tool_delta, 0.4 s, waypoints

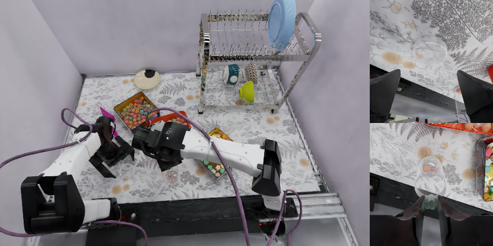R -62 671 232, -13 95 27, 90 0 44, 20. L -264 772 258, 0 100 -1, 66 1 75, 91. Camera 831, -1 86 52, 100 1 0

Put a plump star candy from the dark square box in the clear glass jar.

R493499524500500500490 L501501542499500500501
